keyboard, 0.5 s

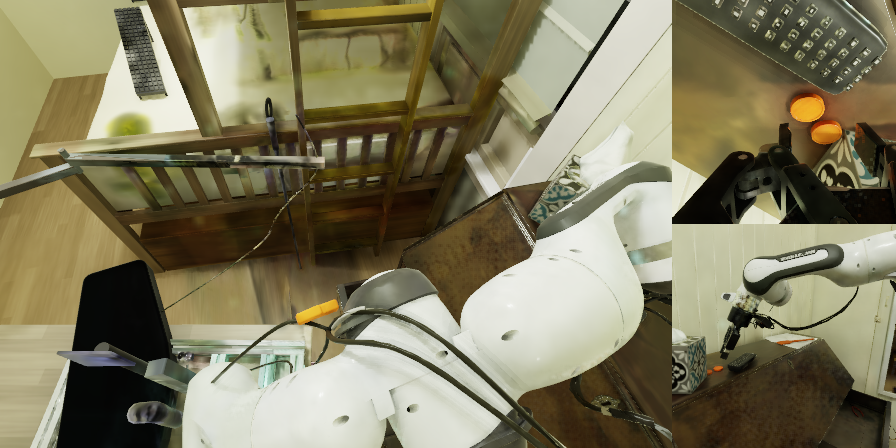R 569 634 351, 14 92 38, -93 -1 37, 51. Camera 950, 0 83 56, 100 0 0

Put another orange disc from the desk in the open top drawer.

> d2 f3 w4
